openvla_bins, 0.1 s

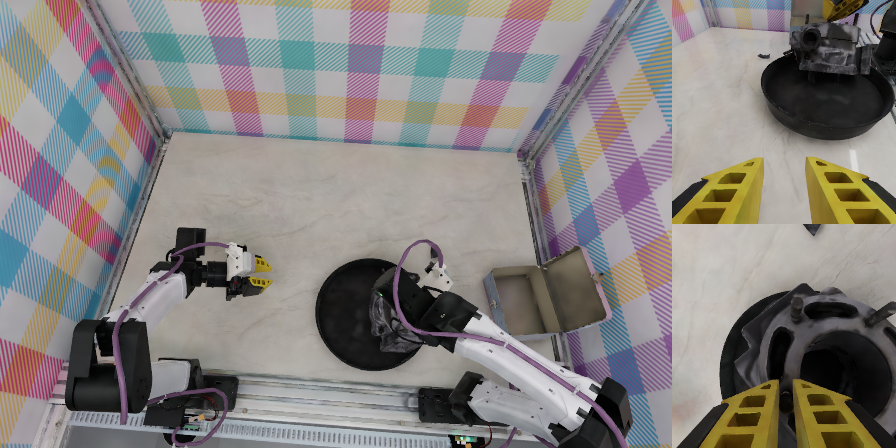R 147 153 882, -3 -8 100, 69 72 7, 8. L -158 118 924, 92 7 38, 13 87 -48, 26. Camera 1000, 1 -48 -88

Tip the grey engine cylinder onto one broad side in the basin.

128 128 128 128 128 128 0 128 128 128 128 128 128 73
